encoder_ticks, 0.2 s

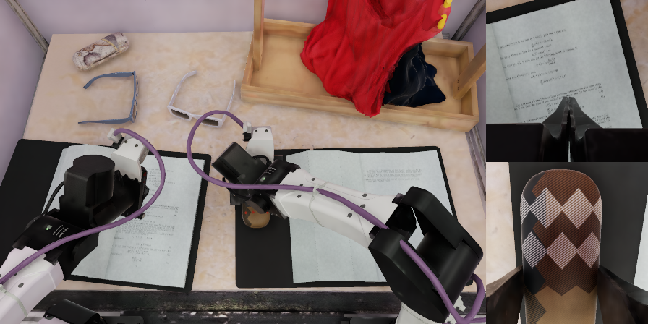R joints 50 109 70 -28 22 43, 294 -22 43, 52 4 -86, 3 -100 -3, 61. L joints -20 58 34 -17 0 0, 272 205 121, 70 -26 -66, -35 -94 0, 0. Camera 3 -17 841, 41 3 -91, 1 -100 -3
2615,3283,2845,1726,2303,2541,61,1817,2711,2433,1857,2052,2049,0

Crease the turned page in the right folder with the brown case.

2622,3288,2823,1740,2332,2551,20,1817,2711,2434,1857,2052,2049,0
